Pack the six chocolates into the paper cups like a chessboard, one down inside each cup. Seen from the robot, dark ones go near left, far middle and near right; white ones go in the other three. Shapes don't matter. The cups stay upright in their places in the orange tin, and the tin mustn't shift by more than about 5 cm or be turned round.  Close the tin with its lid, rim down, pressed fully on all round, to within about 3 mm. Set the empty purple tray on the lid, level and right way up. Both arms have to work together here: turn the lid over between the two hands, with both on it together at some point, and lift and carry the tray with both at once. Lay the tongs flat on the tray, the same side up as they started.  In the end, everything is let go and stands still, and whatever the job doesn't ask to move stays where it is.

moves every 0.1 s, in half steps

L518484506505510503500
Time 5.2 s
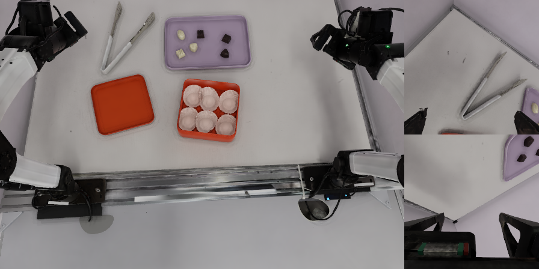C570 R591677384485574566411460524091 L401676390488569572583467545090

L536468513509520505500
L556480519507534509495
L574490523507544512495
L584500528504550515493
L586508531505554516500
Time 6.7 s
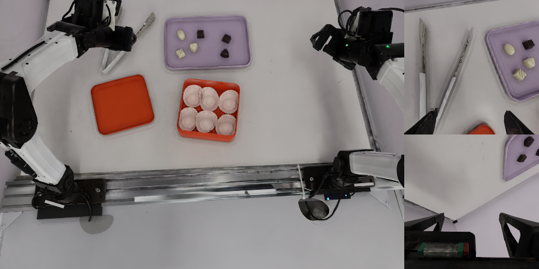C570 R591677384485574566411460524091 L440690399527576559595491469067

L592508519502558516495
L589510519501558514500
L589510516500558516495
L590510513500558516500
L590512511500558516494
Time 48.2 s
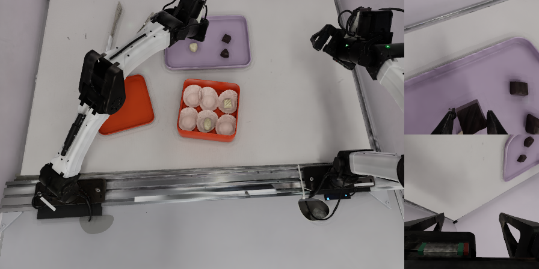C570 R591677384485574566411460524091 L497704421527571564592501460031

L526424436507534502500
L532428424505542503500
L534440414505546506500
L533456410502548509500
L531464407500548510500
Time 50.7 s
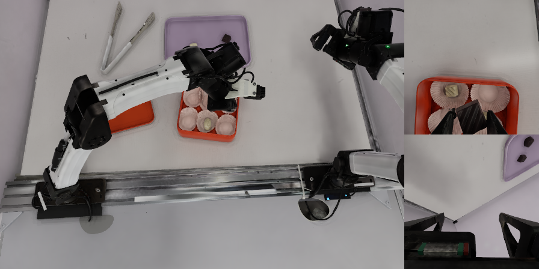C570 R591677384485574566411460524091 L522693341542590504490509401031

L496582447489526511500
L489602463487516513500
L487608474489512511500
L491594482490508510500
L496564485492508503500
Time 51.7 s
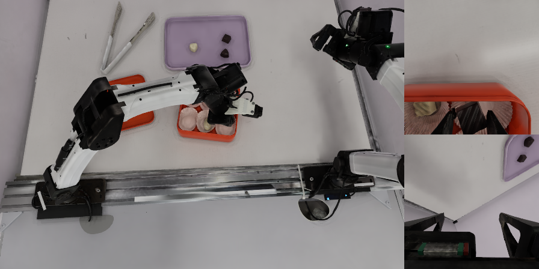C570 R591677384485574566411460524091 L522710338537593498483505402031

L487552480491506507500
L487548480491506505500
L487548480491506505500
L487542480491506505500
L489534483491506505500
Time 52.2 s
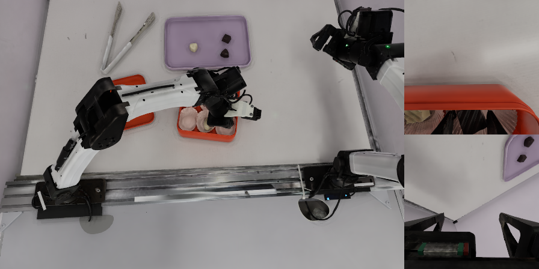C570 R591677384485574566411460524091 L521714337536593498483505402031

L488530482491506505500
L488530482491506505500
L488530482491506505500
L488530482491506505500
L488528482492506506514
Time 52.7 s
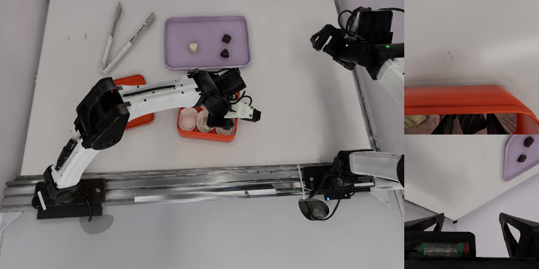C570 R591677384485574566411460524091 L521716336535593496481503402032

L490520487494504505510
L495508494497502502507
L496500495
L496498498
L496498498
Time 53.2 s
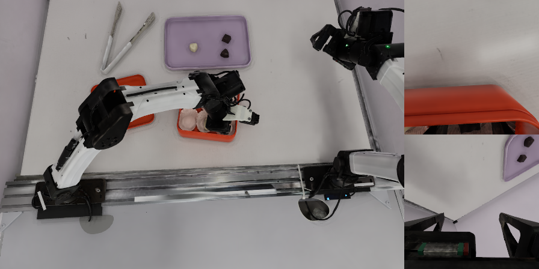C570 R591677384485574566411460524091 L520718335534594493480500402041

L497496500
L497496500
L497496500
L499496498
L498496501
L500496500
L500496500
L501496502
L501496502
L501496502
L501496502
L501496502
L501496502
L501496502
L507468505503500495500
L515438509507500489500
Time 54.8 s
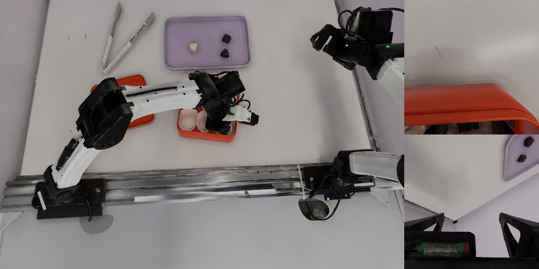C570 R591677384485574566411460524091 L519718335533594493480500402041

L515412509507500487500
L519388511509500483500
L517370512509500483500
L511366511507500487500
L488380514505496493500
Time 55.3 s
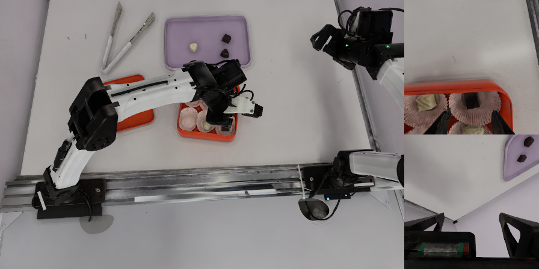C570 R591677384485574566411460524091 L521703336539592496480504402041

L466398519503494500500
L438430528499490506500
L423450541501488507500
R483490514505492496500 L411468555503484508500
R465478527509482493500 L403484558503484510500
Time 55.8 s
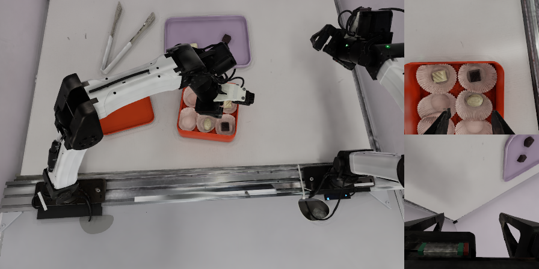C570 R590677384484574565411461523091 L511693339536593497485502401041

R444488539510472490494 L403494554503486510500
R430496550510462484494 L408496552503488510500
R424506552509458483493 L408498552503488510500
R424512552511456481500 L410494554505488509500
R421508552511456481494 L407494553505488509495
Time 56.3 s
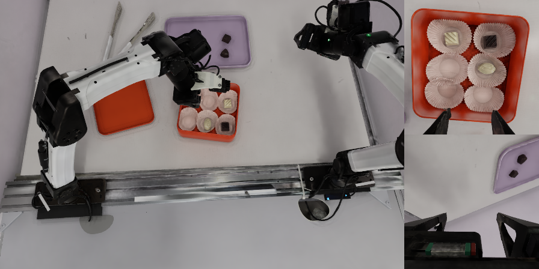C570 R579681391478576561405469504082 L494694348529596499494501400040

R418506552512454483500 L404494550505488509495
R417504553512452483494 L404494550503488510500
R416506551512452483500 L406496549503488510500
R416508549510452484494 L406500549503488510500
R415510547509452483500 L404504546503488513500
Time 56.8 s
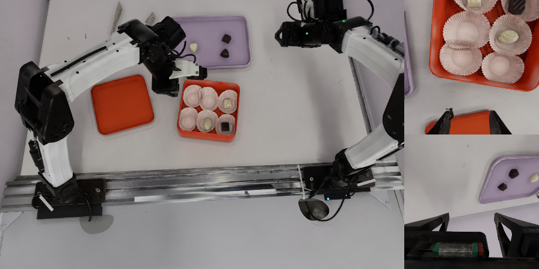C570 R565686400471578556404479479073 L478694356524597502503501400037

R414510545509452483494 L404506546503488513500
R415512541508452484500 L405508544503488513500
R416516536504452482494 L405510544501488512500
R418520532502450480500 L404512543501490512500
R420524530502450480494 L405514544501490512500
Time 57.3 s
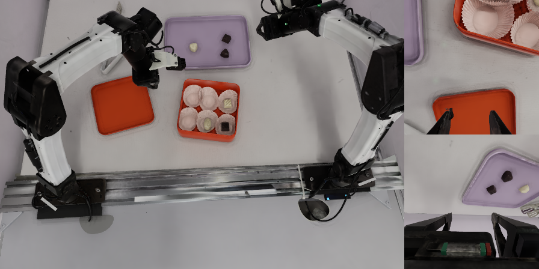C570 R550689411465579551412491454064 L461697364517598504512501401037

R419526526499450480500 L404516543503490513500
R421528522499452480494 L404516543503490513500
R421528522498452478500 L405520542503490513500
R421530516497452480495 L405520544503488513495
R423534515495452478500 L406524546503488513495
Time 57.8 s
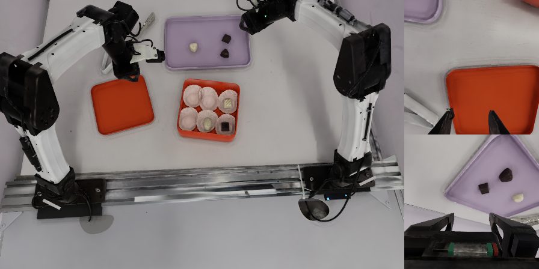C570 R535693420462582544426502433057 L445699372510599505521503402033

R447530501493462485500 L433522535502492509500
R459542489490468485500 L438532528497494510500
R470550481486472486500 L446540522495496509500
R467548488487474487500 L443546522491496512500
R472540487490480490500 L452542517493496511500
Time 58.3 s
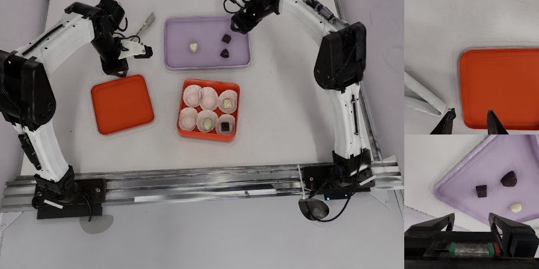C570 R529700423463586536437506422056 L435702376506600505525504403032

R474540480488482491495 L458538515495496509500
R478530479488484491495 L464534513495496507500
R474522487491484495500 L466534512495496507500
R477524487491486495500 L465538510493496508500
R481528482491486495500 L466536509493496508500
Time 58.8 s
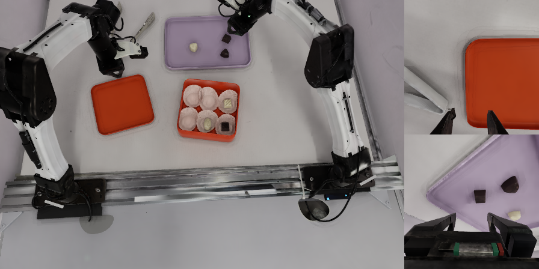C570 R526704424465588531442506419051 L431705377504600504527503404032

R481528479491486495500 L468536508492498506500
R481526479491486495500 L468534508492498506500
R478524482492488496500 L466534509492496506500
R481518482492490496500 L472528507494498505500
R485514481492492499500 L478524507497498505500
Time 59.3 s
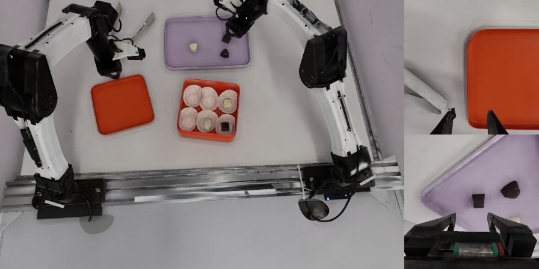C570 R525708424466590528446506416051 L428708378502600502528501404032

R488510482492492499500 L482518506
R489508480494494499500 L484518505
R489508483494494499500 L484518505
R489508483494494499500 L485518504
R489508483494494499500 L485516504
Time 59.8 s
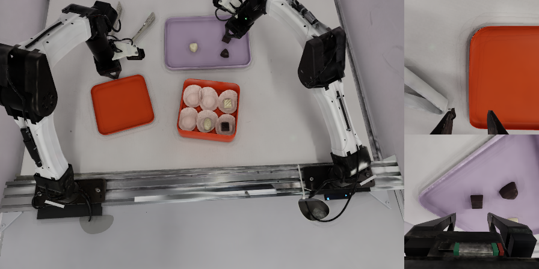C570 R524708423466590527447505415051 L427709378501600502528501404032

R492506486496496501500 L488514501
R494504492 L494506502
hold
hold
hold
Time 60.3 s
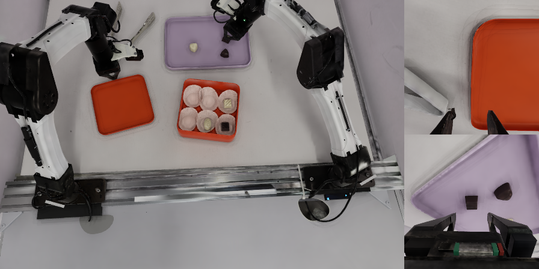C570 R523709421465591525448504414051 L426710378500600501528501404032

hold
R500514503
R497526505
R492536509
R489544511
R489550511
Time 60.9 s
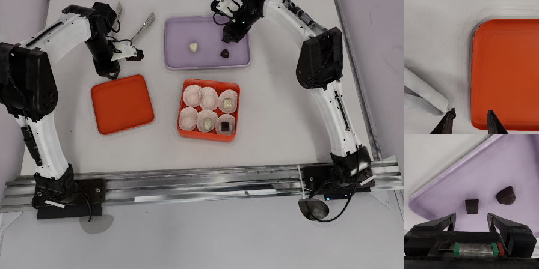C570 R523713422466591524448503414051 L426710378500600501528501404032

R487552510
R489534509
R491520507
R492506506
R494502505
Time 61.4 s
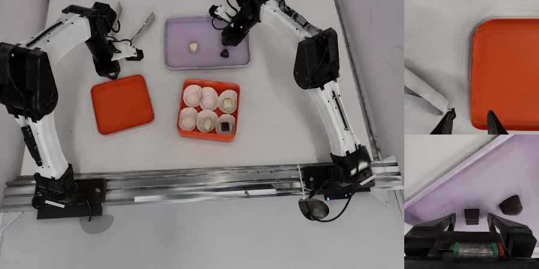C570 R522718422466591524449503414051 L426710378500600501528501404032

R495504504
R495504504
R497504502500502500495
R498504501500500500495
R501504502500502500493
